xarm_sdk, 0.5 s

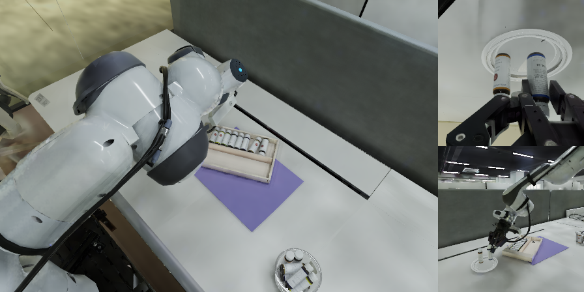R 628 301 77, -12 64 -76, -98 -18 0, 22. Camera 171 -336 833, 43 43 -79, 71 -71 0
arm.set_servo_cartesian([627.9, 300.9, 77.5, 179.8, 40.3, -79.7])
arm.set_gripper_position(230)

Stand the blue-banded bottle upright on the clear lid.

arm.set_servo_cartesian([632.0, 300.7, 62.4, 179.6, 40.3, -79.7])
arm.set_gripper_position(3)
